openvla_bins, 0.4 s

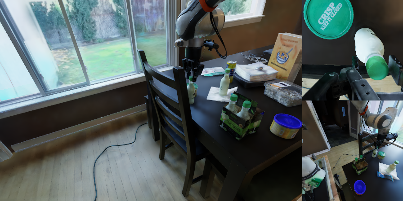R 214 -118 779, 8 84 54, 44 46 -77, 44. Camera 494, -8 -84 -54

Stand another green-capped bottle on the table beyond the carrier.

132 103 98 127 129 129 126
